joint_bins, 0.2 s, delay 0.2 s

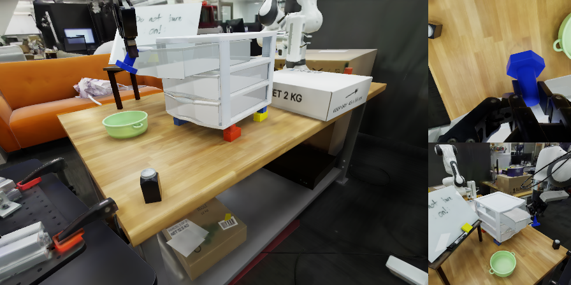R joints 16 -22 -15 -151 -4 132 28, 408 16 285, 4 3 -100, 40 91 5, 22. Camera 89 -474 315, 69 55 -46, 60 -80 -5

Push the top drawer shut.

128 138 127 134 129 140 128 1
